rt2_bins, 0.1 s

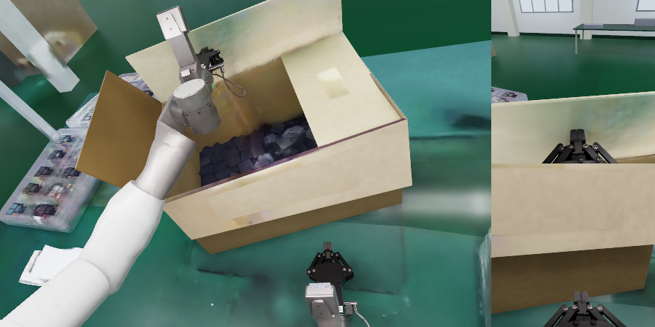R 431 -96 96, 99 16 0, 16 -99 0, 0. L 771 186 391, 94 30 -14, 30 -95 0, 0. Camera 147 -209 759, 56 40 -73, 24 -92 -32

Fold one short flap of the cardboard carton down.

0 128 128 128 128 128 128 255 132 129 127 128 128 128 254
